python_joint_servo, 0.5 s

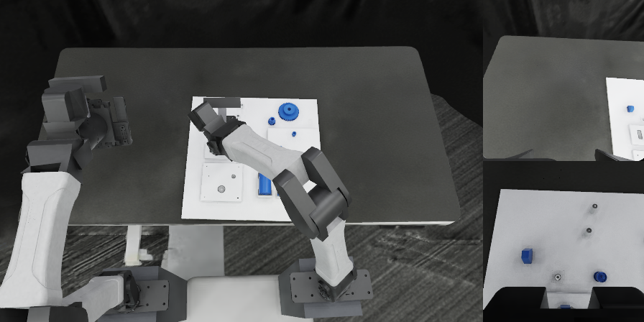R joints 39 117 83 -29 23 36, 380 -3 31, 56 -5 -82, -6 -100 2, 9. L joints 0 73 72 -41 0 -1, 339 249 225, 74 0 -67, 1 -100 1, 74. Camera -39 -22 909, 39 -2 -92, -5 -100 1
right.servo_j([0.675, 2.045, 1.447, -0.513, 0.399, 0.624])
right.gripper.move(0.009)
left.servo_j([-0.002, 1.271, 1.250, -0.714, -0.005, -0.015])
left.gripper.move(0.074)

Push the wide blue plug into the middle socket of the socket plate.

right.servo_j([0.675, 2.051, 1.447, -0.511, 0.398, 0.624])
right.gripper.move(0.028)
